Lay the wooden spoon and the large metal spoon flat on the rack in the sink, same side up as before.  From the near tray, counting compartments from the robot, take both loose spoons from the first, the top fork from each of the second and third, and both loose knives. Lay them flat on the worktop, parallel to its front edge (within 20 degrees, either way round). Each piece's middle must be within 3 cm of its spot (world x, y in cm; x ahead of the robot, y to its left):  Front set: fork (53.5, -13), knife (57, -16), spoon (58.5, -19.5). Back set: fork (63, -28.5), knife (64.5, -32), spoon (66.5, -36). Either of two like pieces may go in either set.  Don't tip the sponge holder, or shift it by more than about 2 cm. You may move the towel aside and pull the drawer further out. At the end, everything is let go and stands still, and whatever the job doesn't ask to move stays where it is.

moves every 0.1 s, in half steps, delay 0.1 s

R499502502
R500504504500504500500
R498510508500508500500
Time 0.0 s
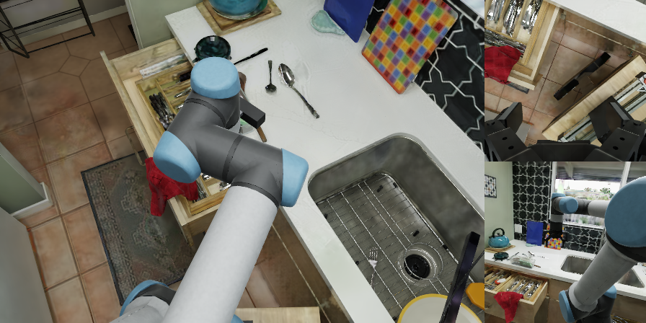C560 R490691356501600500576499435085

R496518514500514500500
R492526521500520500500
R489534526500528500500
R486544531499534502500
R483552536499540502500
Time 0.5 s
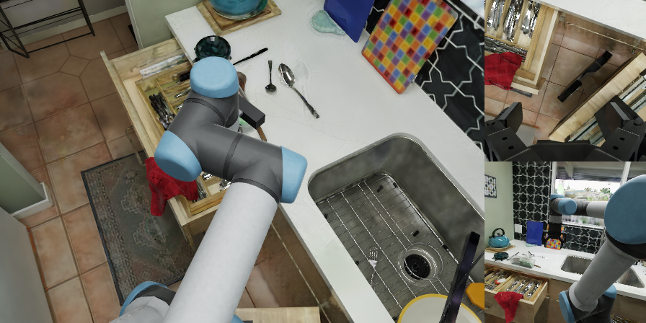C560 R490693359501600501570500428085

R481558540499544502500
R476566544499548502500
R471572546499554502500
R466578545499558502500
R461584547499562502500
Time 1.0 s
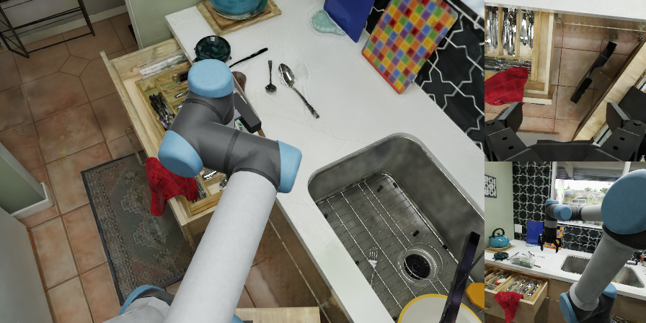C560 R487702366501600501550500413085

R457590545499564502500
R453594544499566502500
R450598542499570502500
R445602537499572502500
R443604534499574502500
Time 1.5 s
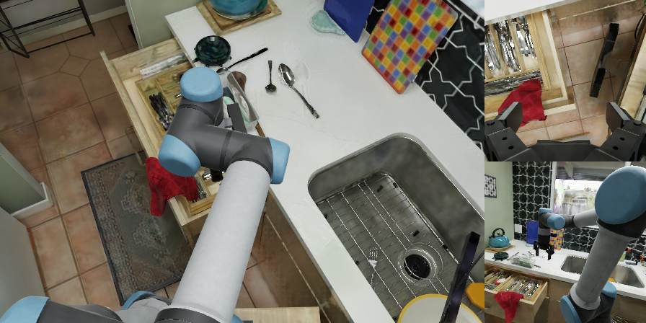C560 R481715373501600500517500401085

R439606529499574502500
R436608525499574502500
R435608520499574502500
R434608514499574502500
R432606509499574502500
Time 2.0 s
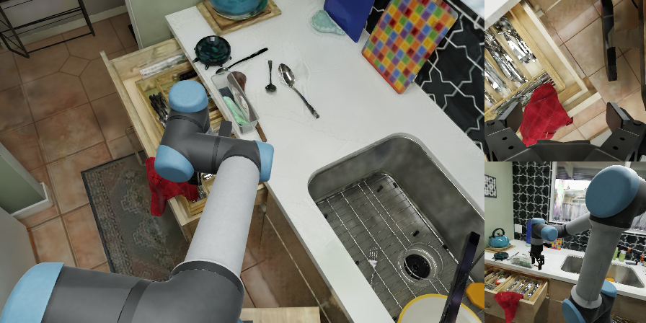C560 R472730378501600501478501402085

R431606503499572502500
R432602497499572502500
R434600494499570502500
R436596490499566502500
R439590485499564502500
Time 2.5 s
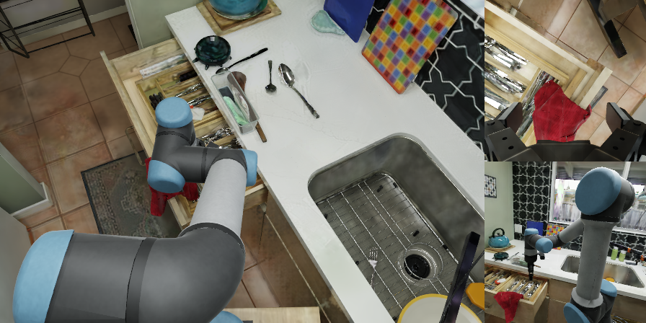C560 R463743379500600501447501416085

R443586483497560501500
R445580479497556501500
R449574479497552501500
R455566478497546501500
R459560478499542502500
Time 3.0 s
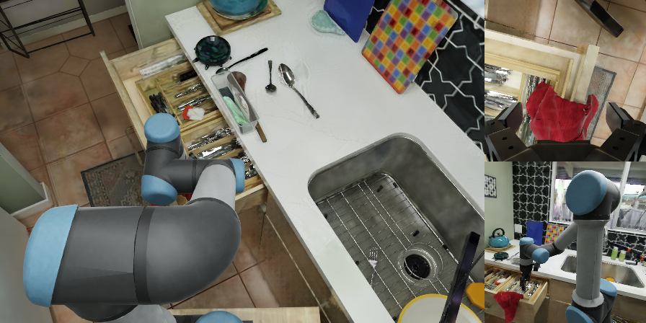C560 R454756377500600500422500438085

R466552480500536500500
R470544480500530500500
R476536481498524499500
R483526485497518501500
R490518489497512501500
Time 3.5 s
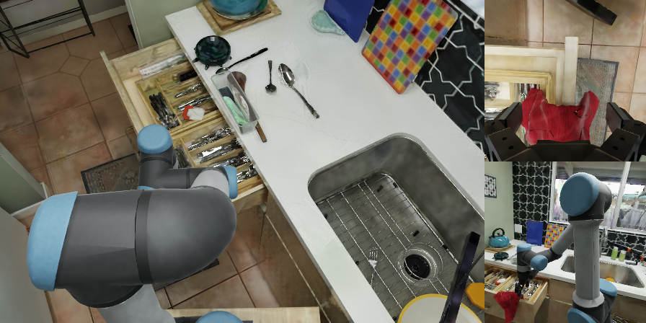C560 R450763375500600501412500452085

R494512490497506501500
R496510491
R497508494
R497506494
R499506495
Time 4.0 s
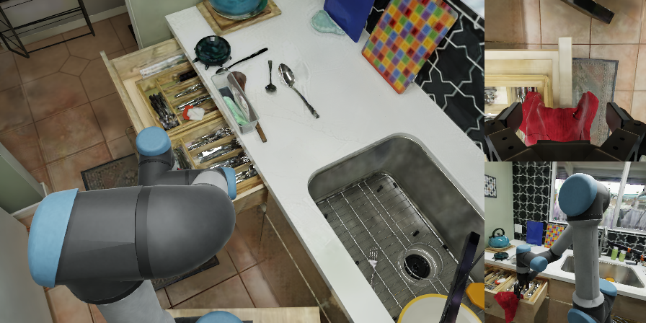C560 R449764375500600500411500454085

R499504495
hold
hold
hold
hold
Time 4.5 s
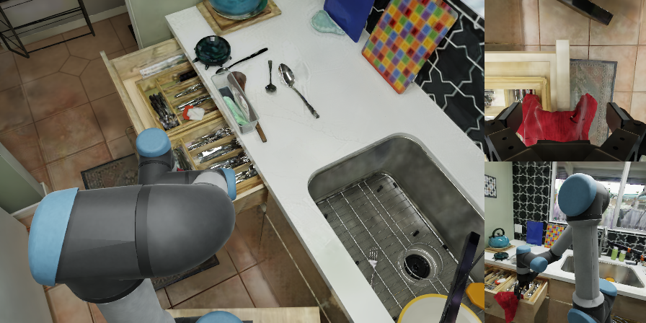C560 R449764374500600499411500454085

hold
R502510501501500498479
R504522498501500498479
R505526496501500498479
R508534495
R508540495500500500468
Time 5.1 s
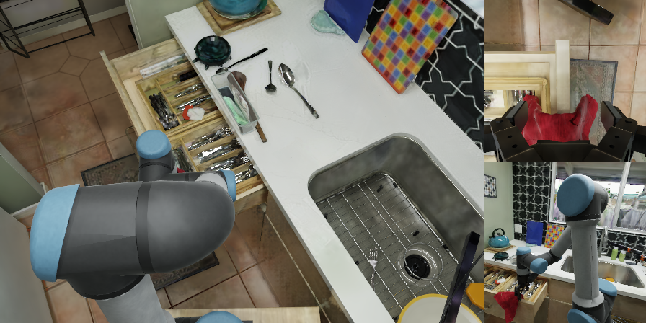C560 R449766374500600500411500454069

R509542493500500500479
R508544495500500500476
R506546497500500500476
R505548499500500500486
R504550500
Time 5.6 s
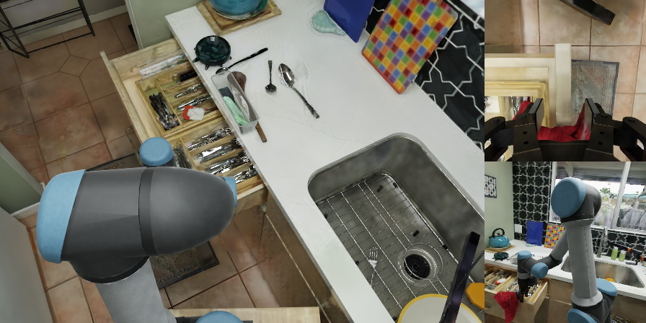C560 R450772373500600500411500454042

R504542500
R499542502
R496542502
R492544502
R492538502
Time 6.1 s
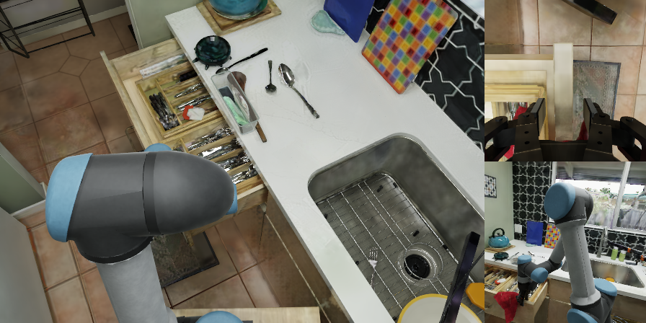C560 R450780373500600500411500454039

R482528508
R472518512
R469510514
R463506520
R462504524
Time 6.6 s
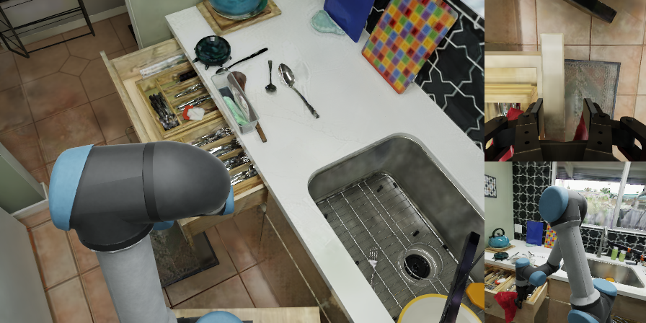C560 R447783374500600500411500454039

R460502528
R459500529
R462500529
R464500530
R463500532
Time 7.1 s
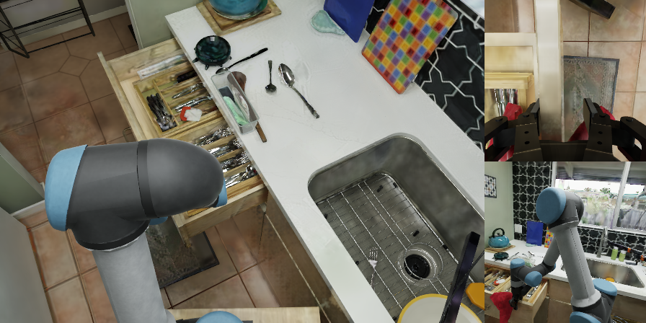C560 R440784378500600500411500454039

R462500533
R462500533
R460500532
R460500532
R460500532
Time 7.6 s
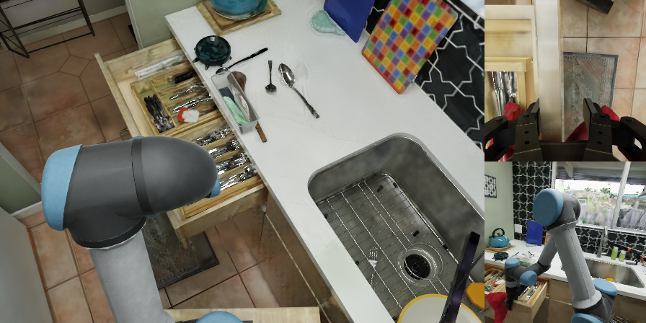C560 R436784382500600500411500454039

R460500532
R461498535
R462498533
R462498533
R460500532
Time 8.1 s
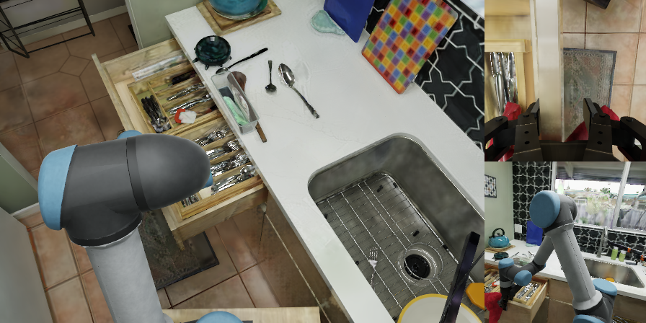C560 R429784387500600500411500454039

R460500532
R459500534
R460500532
R462500533
R462500533
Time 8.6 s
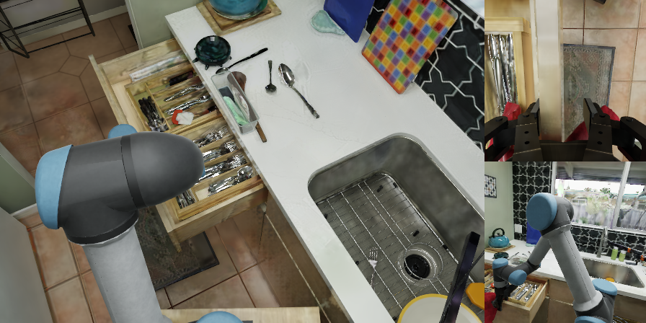C560 R424784392500600500411500454039

R462500533
R459500534
R460498532
R460498532
R460498532
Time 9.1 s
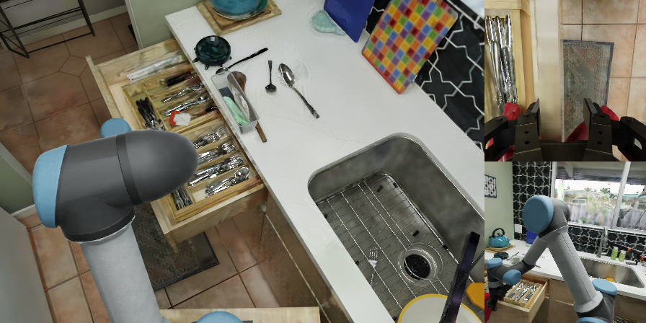C560 R418784396500600500411500454039

R460500532
R459500534
R460500532
R460500532
R460500532
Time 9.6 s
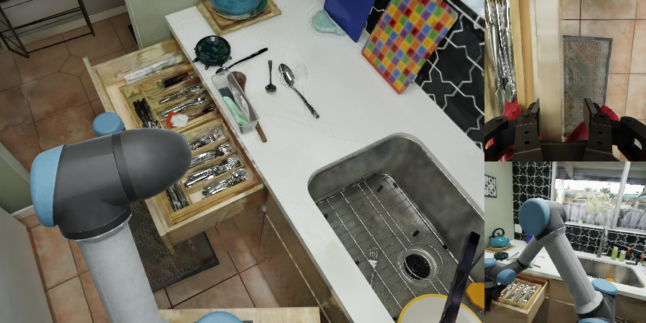C560 R412784401500600500411500454039

R460500532
R459500534
R462500533
R462498533
R462498533
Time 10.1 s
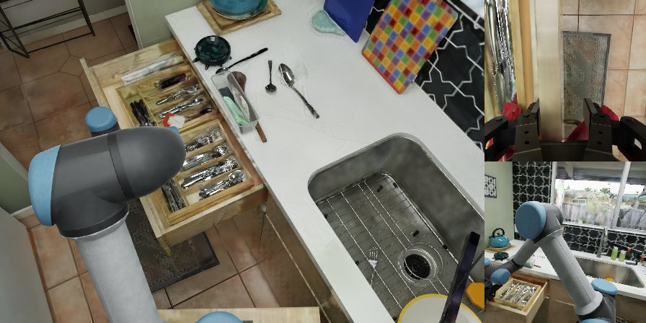C560 R406784406500600500411500454039

R460498532
R459500534
R460500532
R460500532
R460500532
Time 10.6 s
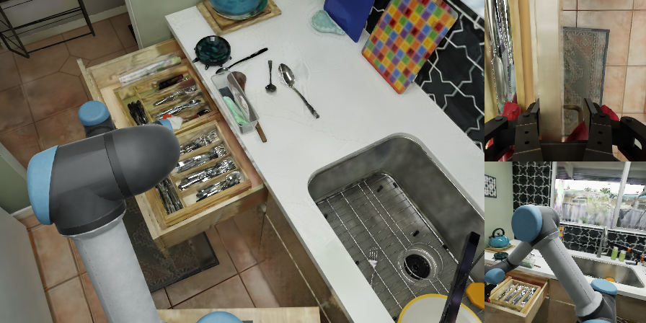C560 R401784410500600500411500454039

R460500532
R459500534
R463500532
R460498532
R460498532
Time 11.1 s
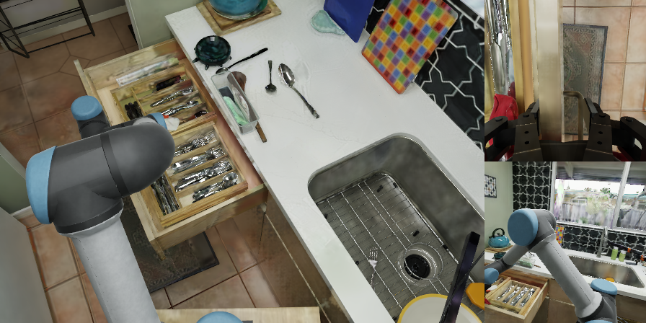C560 R396784414500600499411500454040

R463496532
R462496533
R459496534
R468496527
R477496519
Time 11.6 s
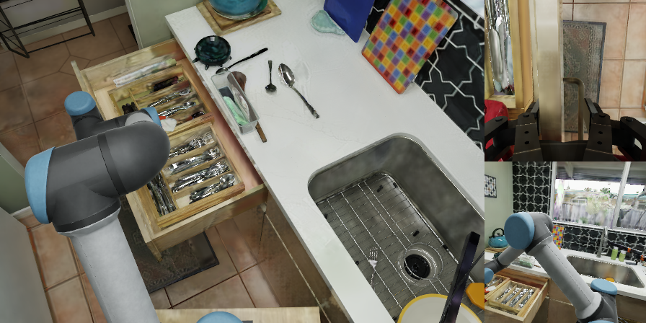C560 R391784418500600499411500454040

R502484497
R523472476
R530430469
R531388472
R530352481
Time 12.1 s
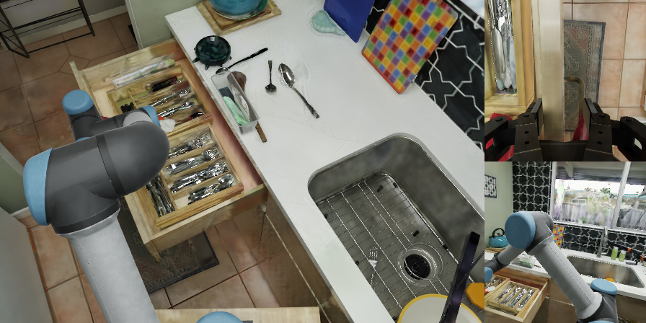C560 R391780416500600499411500454039

R528330488
R532318500500500500494
R526356504500500500494
R529352510502500501494
R530348516502500501490
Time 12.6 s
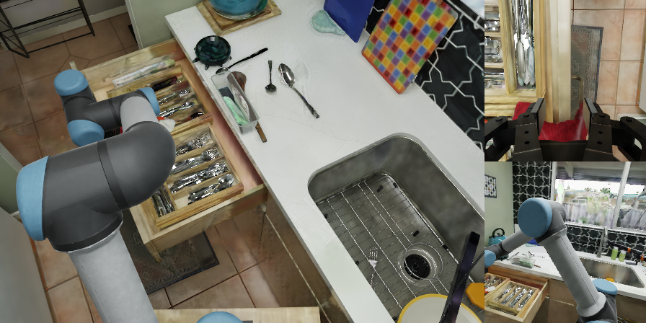C560 R395759415500600499411500454037

R534336518502500501494
R533344519502500501493
R531358518502500501493
R522396513
R516428509
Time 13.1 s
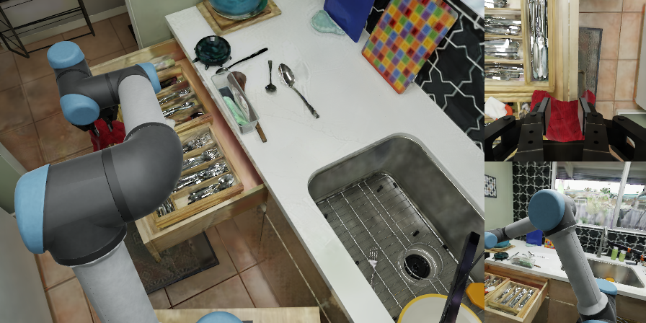C560 R399736417500600499411500454027

R510456506
R506472506
R504482505
R504486505
R502490504
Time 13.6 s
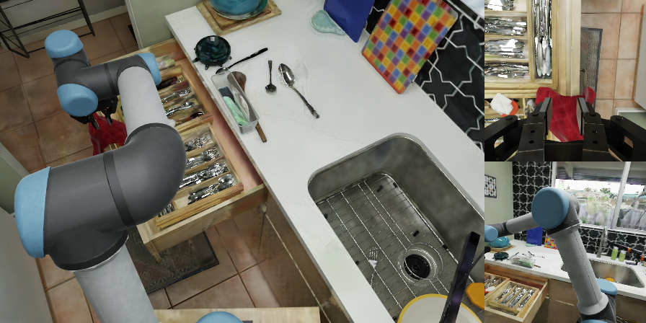C560 R400731418500600500411500454026

R503492502
R502496501
hold
hold
hold
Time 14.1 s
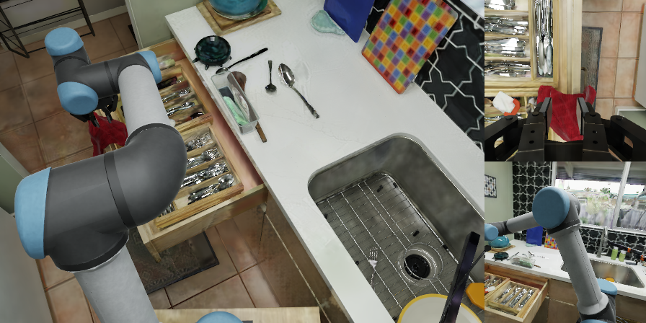C560 R401730418500600500411500454026

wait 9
R517504507
R566508530498504499500
R639514559
R729522584500508500500
R705518574500506500500
R768520577500508500500
R707514555500506500500
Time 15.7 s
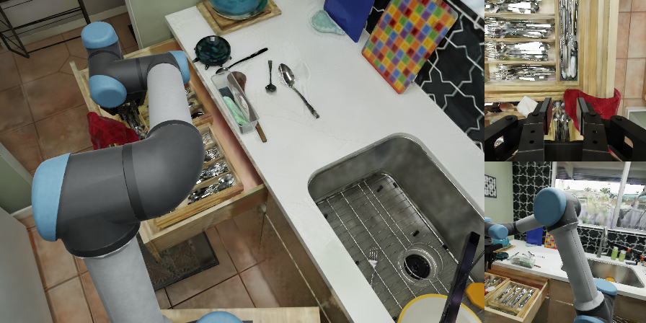C560 R425733427500600499410500456026

R772518551500508500500
R711512536501508498500
R774518527503510499500
R713512517503508499500
R771516502503508499500
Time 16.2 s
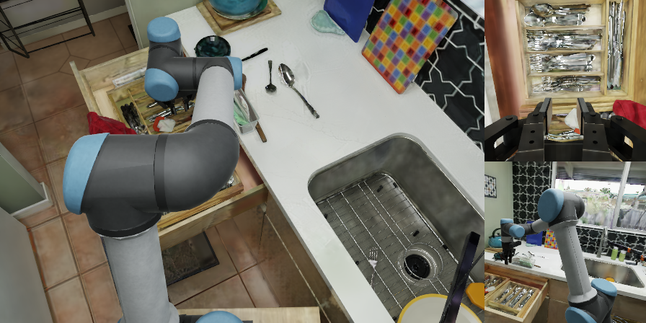C560 R461737434500600499408500460026

R708510497500506500500
R748514481500508500500
R761516466500508500500
R711512469500506500500
R699510462501506498500
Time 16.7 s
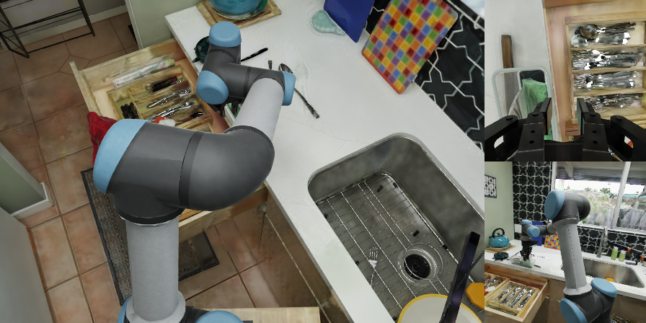C560 R497740432500600499407499464026

R653506465
R607504472
R568500482
R538498490
R522496494
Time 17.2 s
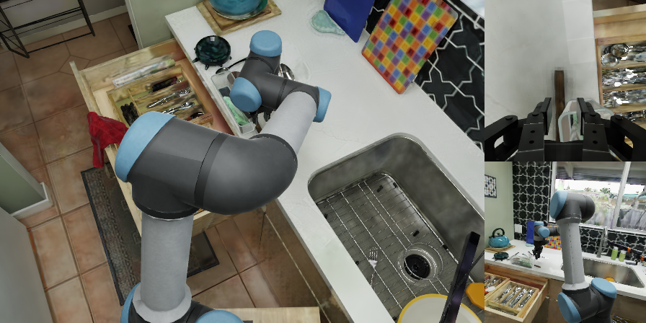C560 R514741428500600499406500465026

R513494498
R508494498
R505494499
R503496499
hold
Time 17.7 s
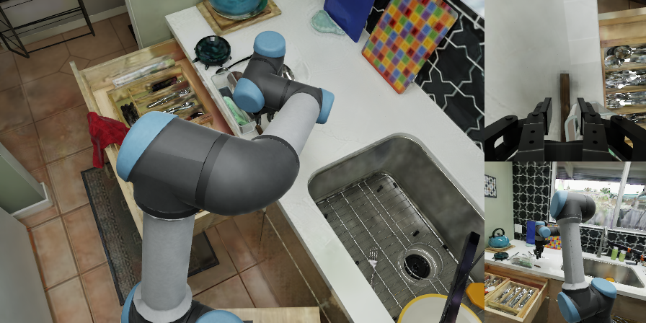C560 R516741428500600500406500466026

hold
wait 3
R500542500
R501618498
R501656494
R500640493
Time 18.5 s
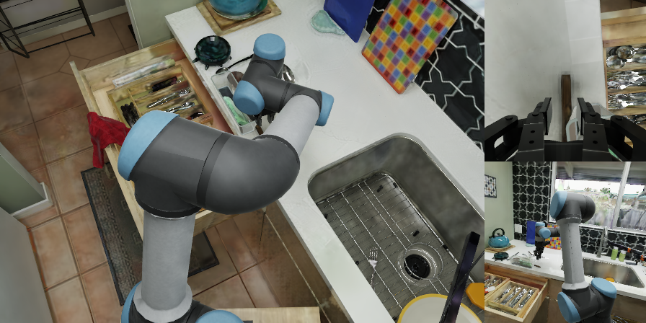C560 R517747428501600500406501466026

R500602493
R500562493
R500534496
R500520496
R499512497
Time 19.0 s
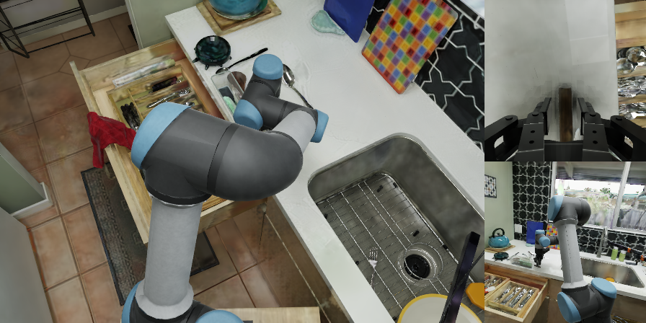C560 R517759427501600500406501466026

R499510497
R498506499
hold
hold
hold
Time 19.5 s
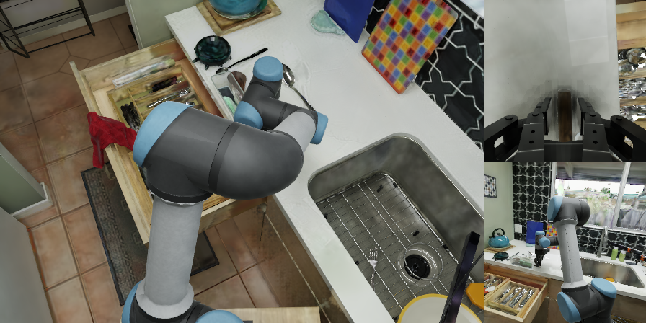C560 R517760427500600500406500466026

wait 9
R500500500
R500502500
R500504500
R500504500
R500506500
R500508500
R501510498
R499510497
R499512497
R499512497
R499514497
R499514497
R499516497
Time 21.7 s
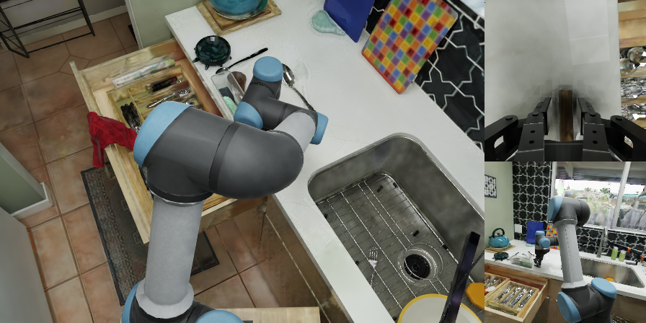C560 R517760427501600500406501466026

R500516496
R499516495
R499516495
R499514495
R499514497
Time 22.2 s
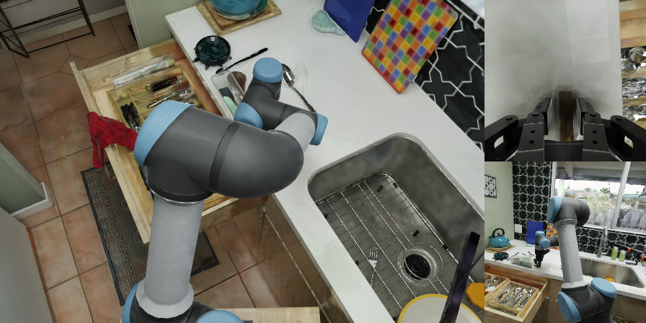C560 R517761427501600500406501466026

R499514497
R499516497
R499516497
R499514497
R499514497
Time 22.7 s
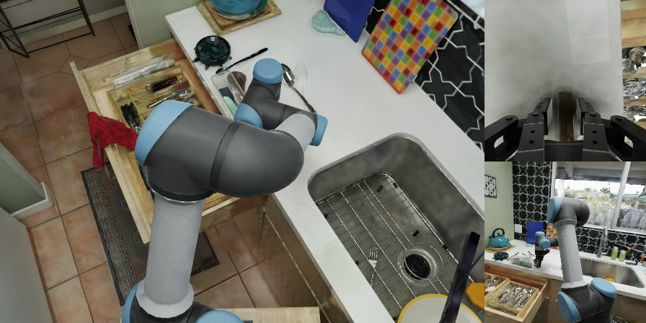C560 R517762427501600500406501466026

R500514496
R499514495
R500500500
hold
R501498498
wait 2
R499500497
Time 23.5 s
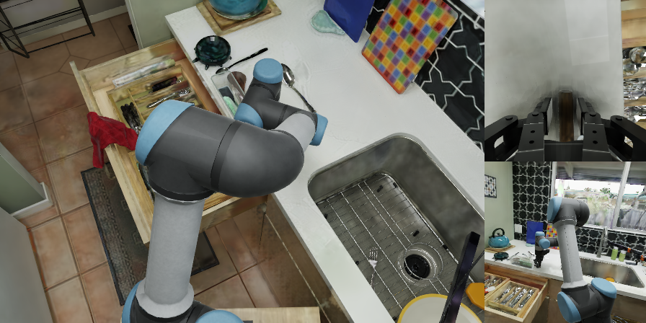C560 R517762427500600500406500466026

R499498495
R499498495
R499498495
R499498497500498500473
R499498497500498500473
R501498498500498500473
hold
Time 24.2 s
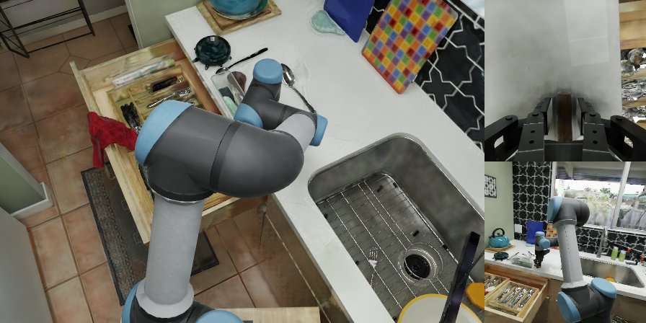C560 R517762427500600500406500465016

R500498500500500500484
R500500500500500500484
R502500501500500500484
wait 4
R503496502
R507490504
R516476509
R524462514
R534430518
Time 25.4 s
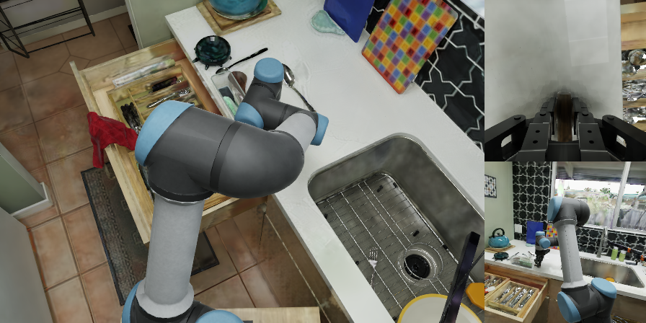C560 R518761427500600499406500465016

R539402521
R535378519
R532364517
R522392510
R512424507
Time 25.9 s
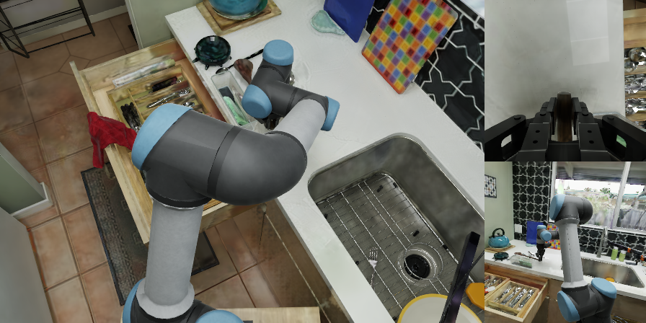C560 R523747429500600499406500465016

R507456504
R503476502
R502488501
R502492501
R502496501
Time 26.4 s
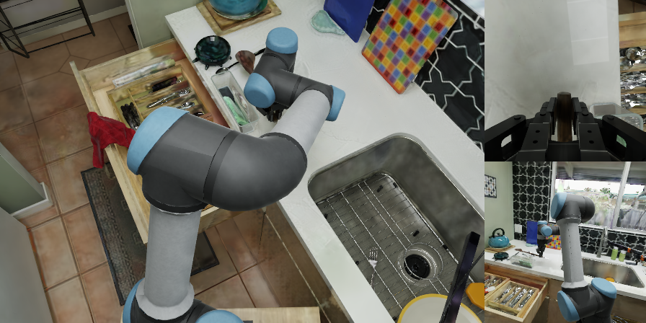C560 R524740430500600499406500465016

R499498502
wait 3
R516502493500504500490
R560508468500516500490
R622514430500532500490
R689522379500552500490
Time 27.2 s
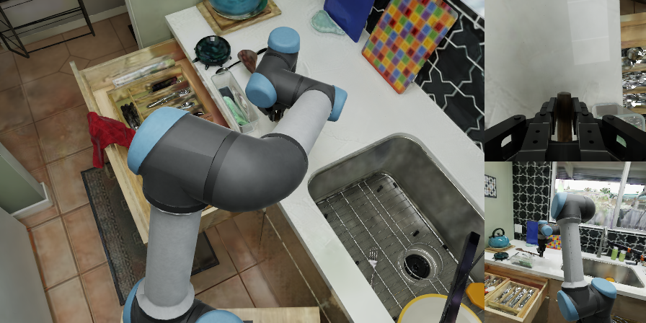C560 R528740428500600500405500468016

R666520391500546500490
R703526348500560500490
R724532305500570500490
R682526333500558500490
R695530292500570500490
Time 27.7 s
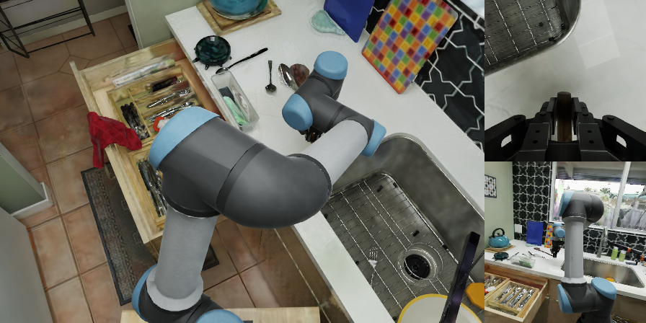C560 R555743410500600500400500494016

R637524342500552500490
R645528305500562500490
R643530278500568500490
R610526317500554500490
R600526306500556500490
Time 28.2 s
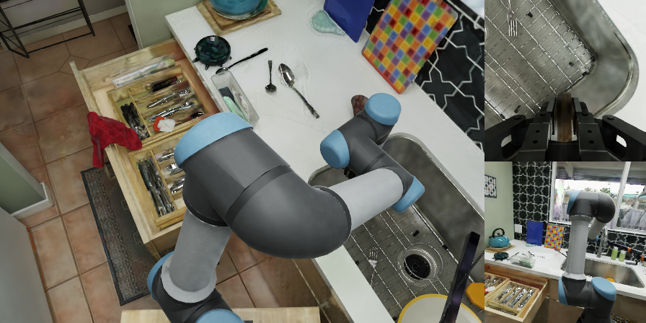C560 R580746381501600500403501526016

R579524323501552503490
R560520352501542503490
R539516395499530502490
R522510434500520500490
R511508465500510500490
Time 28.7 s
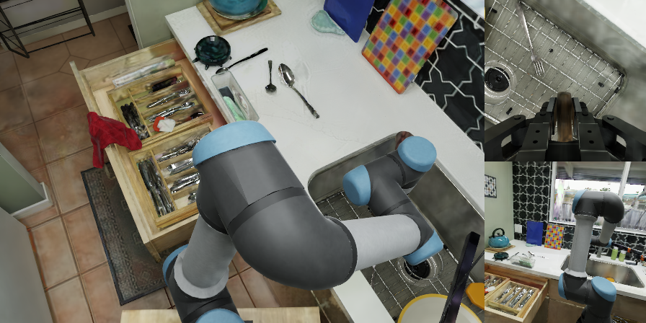C560 R592749356500600500413500549016

R504504481
R501504491
R499504495
R499502497
hold
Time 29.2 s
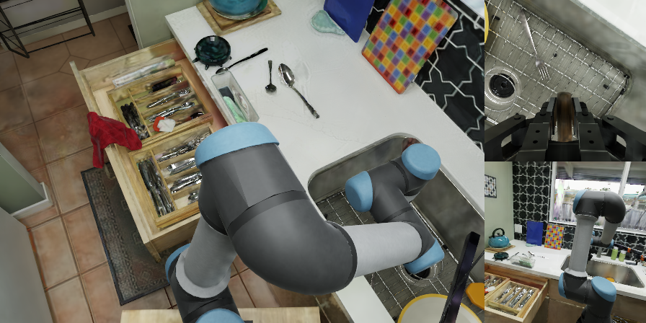C560 R592750354500600500414500551016

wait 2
R503514502
R512552507
R522608510
R529672515
R525728512
R514768508
